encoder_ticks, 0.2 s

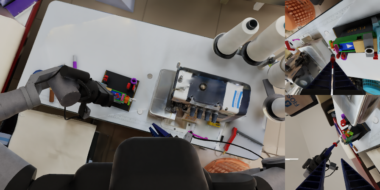R joints -18 -55 101 -116 102 64 146, 196 -42 185, 80 58 -12, -34 28 -90, 37. L joints -69 75 -80 -115 97 41 -98, 321 111 175, 0 -46 -89, 67 66 -34, 5. Camera 145 -1 1159, 18 0 -98, 0 -100 0
1849,1421,3195,729,3208,2779,3706,37,1267,2901,1135,738,3146,2509,933,5

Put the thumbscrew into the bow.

1849,1421,3195,729,3208,2779,3706,38,1226,2888,1126,744,3112,2563,849,0
